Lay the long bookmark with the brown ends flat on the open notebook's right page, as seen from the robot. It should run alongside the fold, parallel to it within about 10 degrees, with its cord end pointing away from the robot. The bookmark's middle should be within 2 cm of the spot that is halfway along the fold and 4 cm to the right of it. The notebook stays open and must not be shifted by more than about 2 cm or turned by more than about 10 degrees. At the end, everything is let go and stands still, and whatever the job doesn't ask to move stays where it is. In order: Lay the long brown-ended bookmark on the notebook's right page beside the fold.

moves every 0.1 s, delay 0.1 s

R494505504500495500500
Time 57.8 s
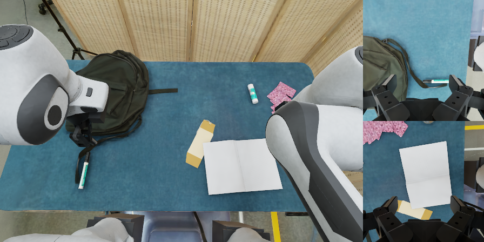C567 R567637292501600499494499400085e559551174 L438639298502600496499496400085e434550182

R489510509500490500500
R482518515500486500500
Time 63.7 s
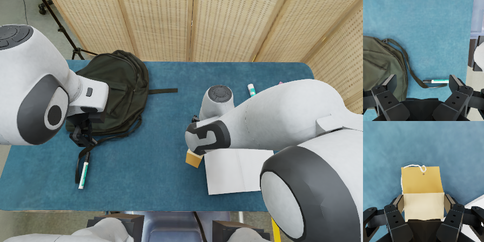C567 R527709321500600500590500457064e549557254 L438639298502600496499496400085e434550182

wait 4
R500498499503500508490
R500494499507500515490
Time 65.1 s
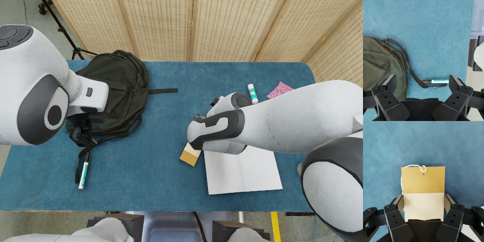C567 R523706323478597510587524458064e560557256 L438639298502600496499496400085e434550182

hold
hold
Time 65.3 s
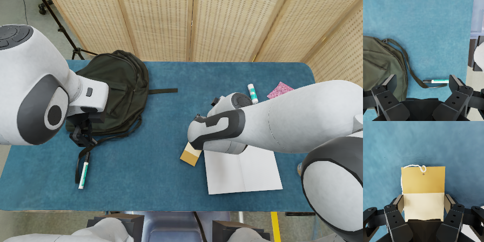C567 R524706323478597510587524458064e560557256 L438639298502600496499496400085e434550182

R492499503
R485499507
R483498508
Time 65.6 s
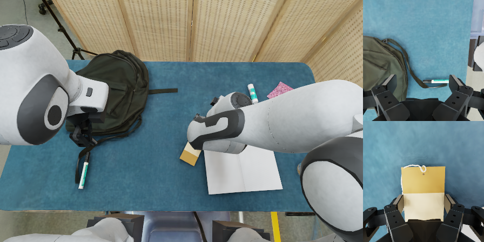C567 R522706323478597510587524458064e560557256 L438639298502600496499496400085e434550182

R487497507
R497487503
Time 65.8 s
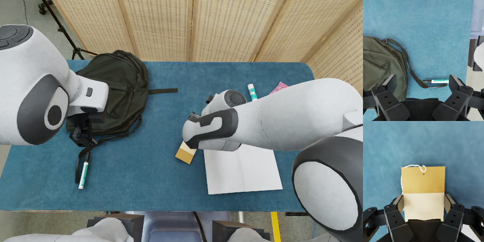C567 R518706325478597510587524458064e558557257 L438639298502600496499496400085e434550182

R500478500499500498490
R514475492499496497490
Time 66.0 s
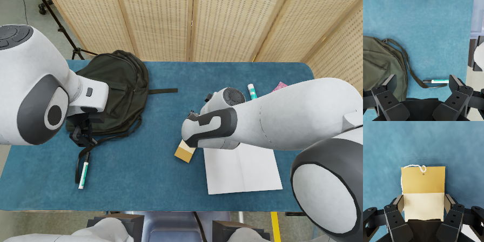C567 R518703326478597510588524458064e557556255 L438639298502600496499496400085e434550182

R525480485498493496490
R522492488499495498490
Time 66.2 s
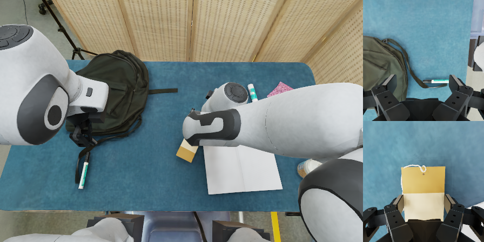C567 R521698324481598508590521461064e557553249 L438639298502600496499496400085e434550182

R520494490499495498490
R521494487499492497490
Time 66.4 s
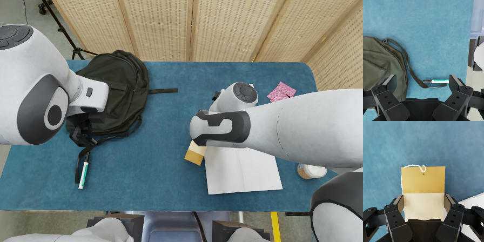C567 R526697322482598507591519465064e558551245 L438639298502600496499496400085e434550182

R533492482499491496490
R535493483499491496490
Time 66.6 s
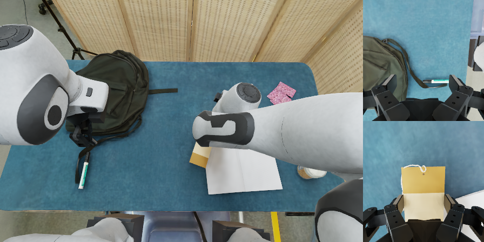C567 R531696319484599505594517470064e559550243 L438639298502600496499496400085e434550182

R531497483499491496490
R531498483499491496490
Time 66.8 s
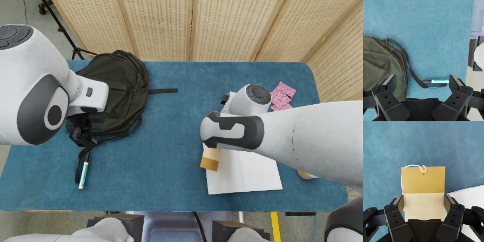C567 R538695316486599503596514477064e559548239 L438639298502600496499496400085e434550182

R533499483500490496490
R533500483499490496490
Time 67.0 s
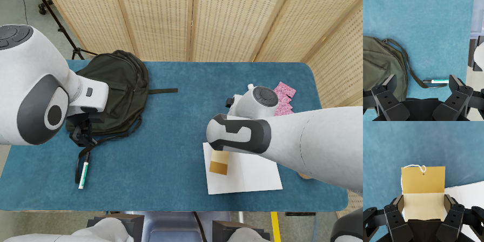C567 R545694313489599502598511484064e560547236 L438639298502600496499496400085e434550182

R532502483499491496490
R532505484500491496490
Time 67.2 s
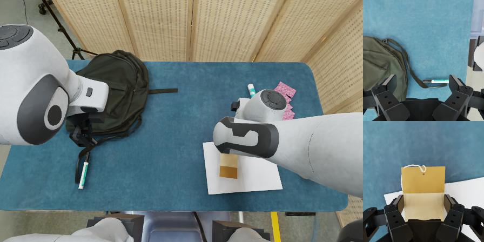C567 R551695309491600500599509491064e560546234 L438639298502600496499496400085e434550182

R532506484501491496490
R531507484501492496490
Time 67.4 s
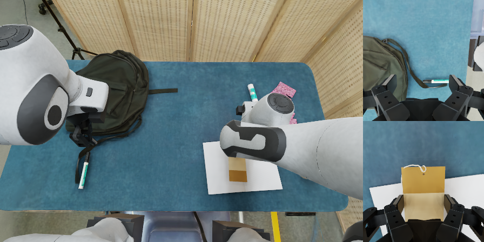C567 R558696306494600500600506498064e561546233 L438639298502600496499496400085e434550182

R519504490500495498490
R513507494500496498490
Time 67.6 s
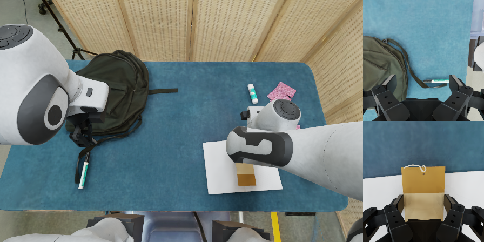C567 R564698303496600500600504503064e562546233 L438639298502600496499496400085e434550182

R510511496500496498490
R513515494501497498490
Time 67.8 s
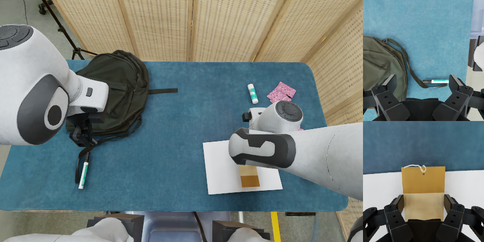C567 R566699302498600499600502506064e563546234 L438639298502600496499496400085e434550182

R511513495501497499490
R507508496
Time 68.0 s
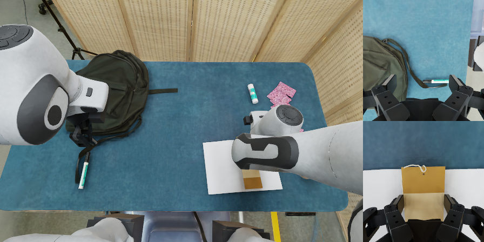C567 R569702301499600500600501508064e565547236 L438639298502600496499496400085e434550182

R506505497500498499490
R506505498
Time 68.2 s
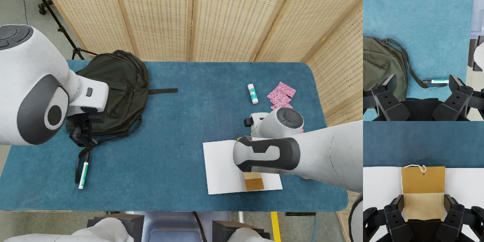C567 R570703300499600500599501510064e566548238 L438639298502600496499496400085e434550182

R504504498
R501505499
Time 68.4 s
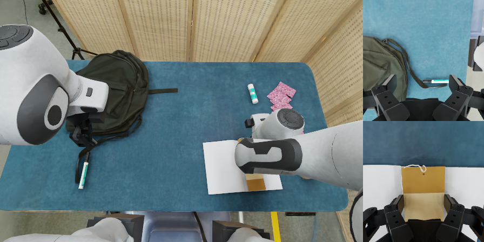C567 R571704300500600499599500511064e567548238 L438639298502600496499496400085e434550182

R500506500
R500508500
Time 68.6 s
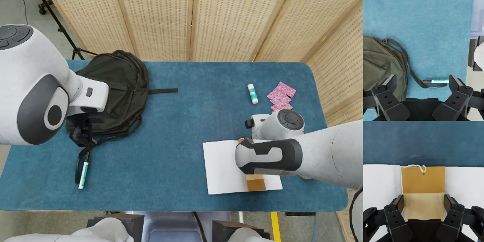C567 R571705300500600499599500511064e568549240 L438639298502600496499496400085e434550182

R500505501
hold
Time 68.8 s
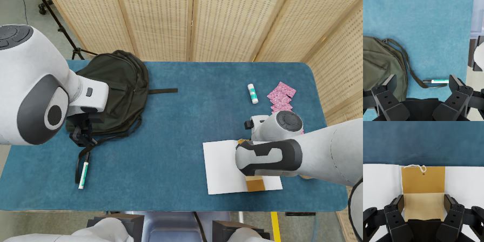C567 R571707300500600499599500511064e568549241 L438639298502600496499496400085e434550182

hold
hold
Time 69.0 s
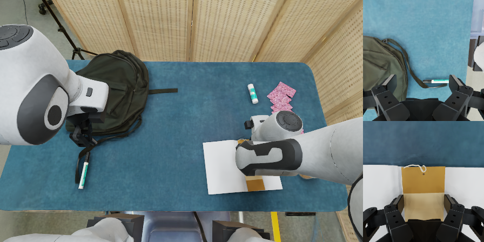C567 R571707300500600500599500511064e569549242 L438639298502600496499496400085e434550182

hold
R500500499500500500521
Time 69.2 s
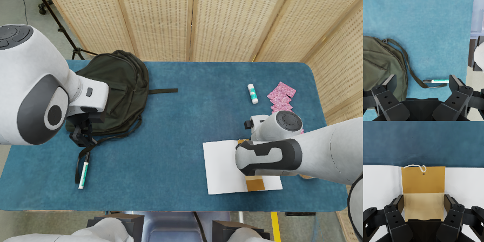C567 R571707300500600500599500511064e568549242 L438639298502600496499496400085e434550182

R500500499500500500521
R500500500500500500521
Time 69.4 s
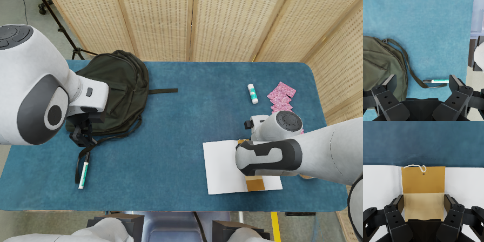C567 R571707300500600500599500511064e568549242 L438639298502600496499496400085e434550182

R500500500500500500515
R500500500500500500506
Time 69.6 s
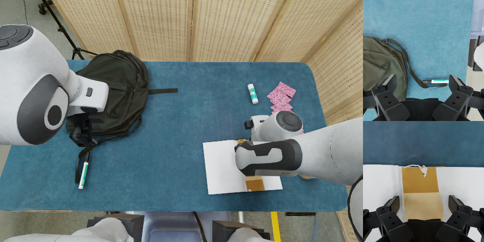C567 R571707300500600500599500511082e568549241 L438639298502600496499496400085e434550182

hold
hold
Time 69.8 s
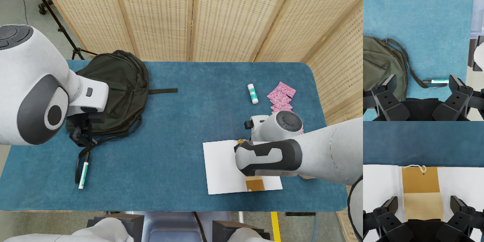C567 R571707300500600500599500511085e568549241 L438639298502600496499496400085e434550182

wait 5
R500490500
R500480500
R500462499
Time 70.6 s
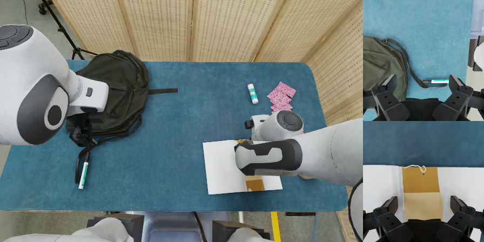C567 R571706300500600500599500511085e568549241 L438639298502600496499496400085e434550182

R499452498
R499449498
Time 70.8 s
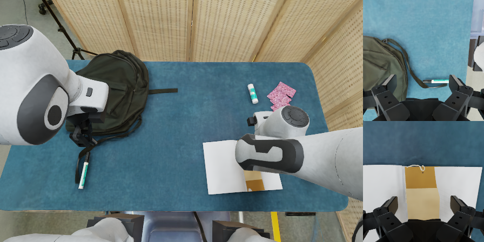C567 R572697300500600500599500511085e563545230 L438639298502600496499496400085e434550182

R499453499
R499475499
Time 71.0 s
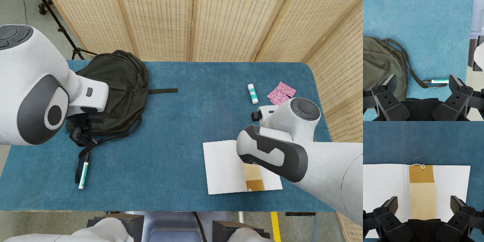C567 R571686300500600500599500511085e557543218 L438639298502600496499496400085e434550182

R500494500
R500505500
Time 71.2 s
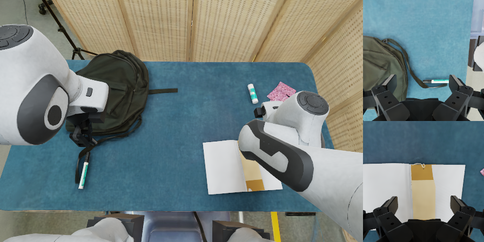C567 R571681300500600500599500511085e555543212 L438639298502600496499496400085e434550182

R501503501
hold
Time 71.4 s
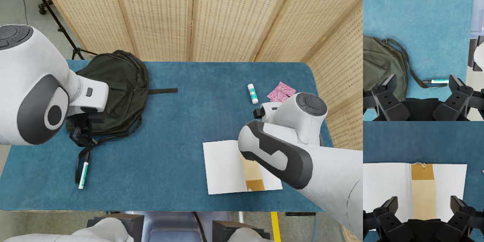C567 R571682300500600500599500511085e555543213 L438639298502600496499496400085e434550182

hold
hold
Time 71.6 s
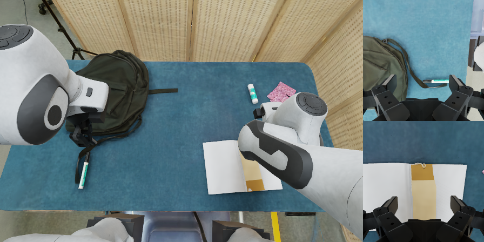C567 R571682300500600500599500511085e555543213 L438639298502600496499496400085e434550182

hold
hold
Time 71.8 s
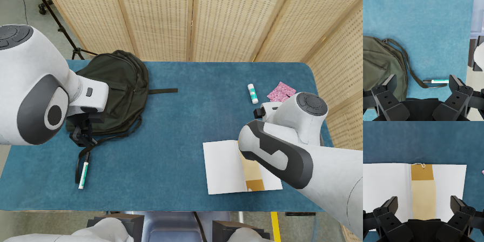C567 R571682300500600500599500511085e555543213 L438639298502600496499496400085e434550182

hold
hold
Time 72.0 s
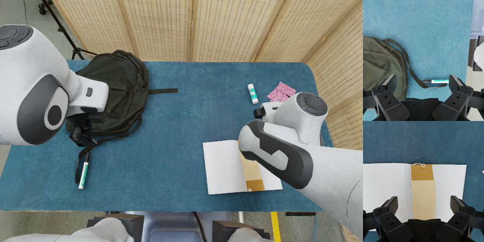C567 R571682300500600500599500511085e555543213 L438639298502600496499496400085e434550182

hold
hold
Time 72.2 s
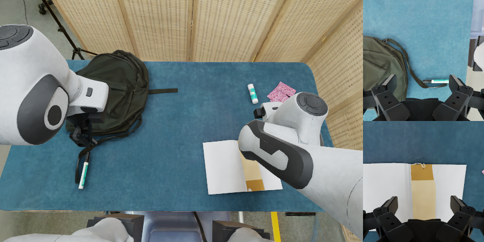C567 R571682300500600500599500511085e555543213 L438639298502600496499496400085e434550182

hold
hold
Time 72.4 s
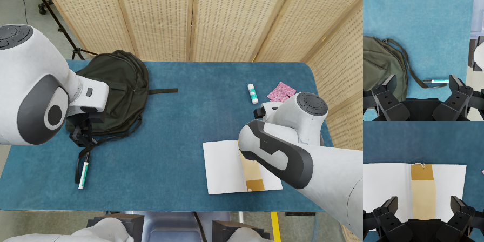C567 R571682300500600500599500511085e555543213 L438639298502600496499496400085e434550182

hold
hold
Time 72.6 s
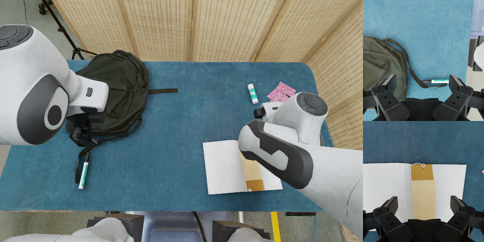C567 R571682300500600500599500511085e555543213 L438639298502600496499496400085e434550182

done
